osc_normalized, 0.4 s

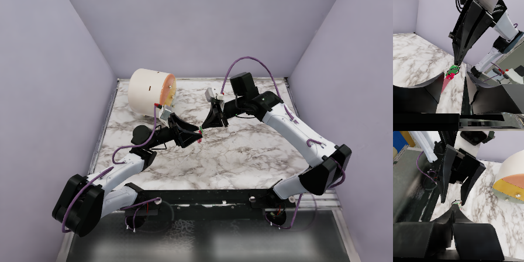R 228 9 295, -20 92 -33, 98 21 -2, 2. L 218 40 268, 30 -93 20, -85 -16 50, 56. Camera -113 44 852, 49 -1 -87, -1 -100 0

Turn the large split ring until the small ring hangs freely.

[0.000, 0.000, 0.000, 0.000, 0.000, 0.000, 1.00, 0.015, -0.023, 0.004, 0.014, 0.003, 0.021, -0.01]
